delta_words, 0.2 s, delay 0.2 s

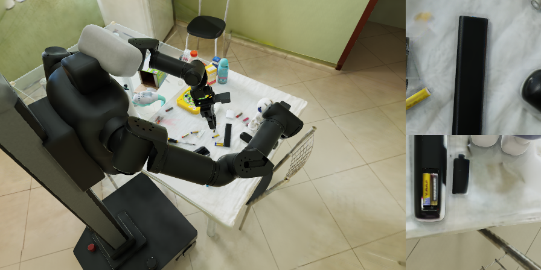R 308 984 696, 18 95 25, 77 2 -64, 47. L 71 1051 855, 31 95 -5, -10 -3 -100, 21. Camera 1090, 1 80 60, 100 -1 0

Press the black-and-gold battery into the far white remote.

R right 0 open 1 L left 11 down 4 away 18 tipaway 2 cw 5 tipleft 3 open 1
